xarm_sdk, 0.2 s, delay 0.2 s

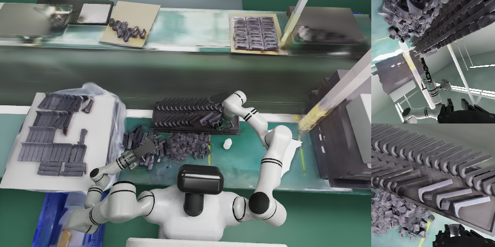R 433 -137 155, 11 4 -99, 42 -91 1, 25. L 303 158 256, 56 -82 15, 71 56 42, 26. Camera -108 30 1233, 46 2 -89, 6 -100 1
right.set_servo_cartesian([432.8, -137.0, 154.9, 179.5, -6.7, 24.6])
right.set_gripper_position(334)
left.set_servo_cartesian([303.1, 157.7, 256.2, 70.2, 63.6, 16.4])
left.set_gripper_position(343)

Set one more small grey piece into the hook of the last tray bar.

right.set_servo_cartesian([461.8, -166.5, 155.2, 179.6, -8.8, 18.7])
right.set_gripper_position(0)
left.set_servo_cartesian([303.0, 157.5, 256.3, 70.1, 63.6, 16.2])
left.set_gripper_position(354)
